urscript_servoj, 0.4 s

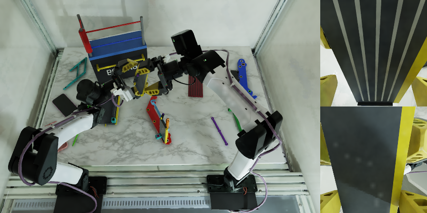R joints 36 98 105 -50 -56 81, 263 46 361, -13 92 -38, -43 -39 -81, 58. L joints -20 81 40 60 46 44, 314 55 336, 35 -90 24, -42 -39 -82, 79. Camera -170 -5 946, 50 -1 -87, -1 -100 1
servoj([0.6252, 1.7078, 1.8395, -0.8743, -0.9742, 1.4206]) # right
rq_move(97) # right
servoj([-0.3499, 1.4058, 0.7003, 1.0538, 0.7956, 0.7693]) # left
rq_move(38) # left

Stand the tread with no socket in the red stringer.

servoj([0.6245, 1.7103, 1.8441, -0.8805, -0.9717, 1.4180]) # right
rq_move(210) # right
servoj([-0.3486, 1.4174, 0.7013, 1.0735, 0.8059, 0.7604]) # left
rq_move(201) # left
